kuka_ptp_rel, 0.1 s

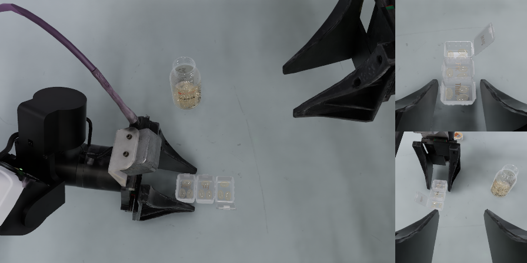R joints 3 96 65 -48 -77 -79, 304 -132 171, 0 97 -23, 100 0 0, 56. L joints -29 116 36 47 64 29, 242 3 23, -11 -97 -23, -99 11 1, 52. Camera 96 -14 459, 48 0 -88, -6 -100 -3

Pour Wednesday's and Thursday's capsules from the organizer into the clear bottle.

R: GRIP(55.0)
L: GRIP(50.9)
